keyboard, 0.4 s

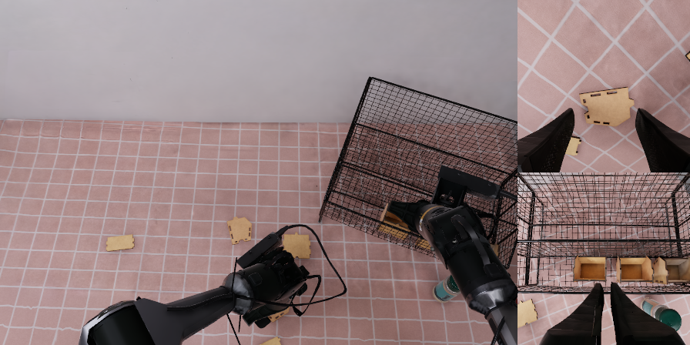R 297 752 312, 17 88 43, 93 0 -38, 9. L 36 909 196, 1 100 0, 77 0 64, 64. Camera 939, 0 88 47, 100 -1 0

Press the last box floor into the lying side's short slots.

R> x1 L> a4 f3 s28 k1 e39 j1 x13
